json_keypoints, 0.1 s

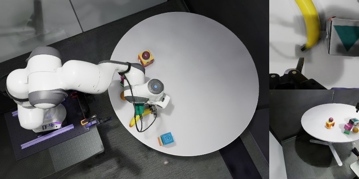R 536 -171 163, -1 3 -100, 15 99 3, 88. Camera 346 -398 1423, 11 25 -96, 92 -39 0
{"arm": {"points": [536.9, -174.8, 282.8, 527.8, -224.6, 161.3, 543.5, -117.7, 164.4]}}

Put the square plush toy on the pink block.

{"arm": {"points": [530.5, -143.4, 259.2, 521.4, -196.8, 139.2, 539.0, -90.1, 139.1]}}
